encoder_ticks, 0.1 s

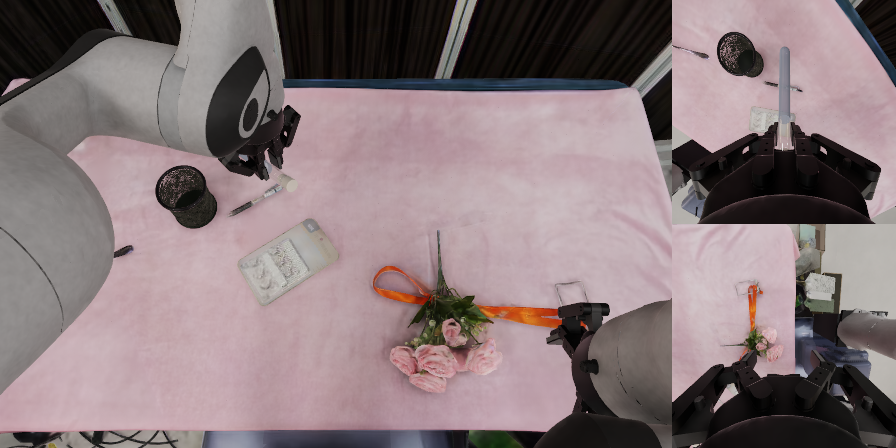R joints 0 -41 1 -154 0 112 45, 324 -244 304, -2 -2 -100, -100 -3 2, 85. L joints -8 20 -3 -103 0 121 -103, 620 129 211, -4 -1 -100, 74 -68 -3, 19. Camera 283 -10 846, 36 4 -93, 7 -100 -2
2050,1584,2061,294,2045,3326,2556,85,1957,2281,2012,879,2050,3422,871,19

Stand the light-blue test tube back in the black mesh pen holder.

2050,1584,2061,294,2045,3326,2556,85,2031,2274,2001,918,1940,3305,999,0
